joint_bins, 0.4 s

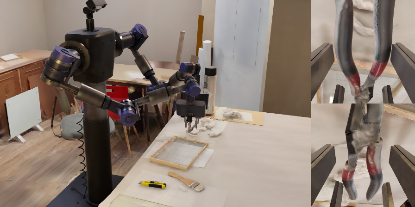R joints 150 -106 -88 -47 10 100 114, 517 71 93, -3 34 -94, -99 -11 -1, 50. L joints 43 99 -70 -79 -21 115 -143, 510 133 93, 2 -21 -98, 99 11 -1, 54. Camera 943 -1674 876, -32 88 -34, 94 34 0

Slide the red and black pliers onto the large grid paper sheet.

127 128 127 127 128 128 128 30 128 128 129 128 128 128 128 36
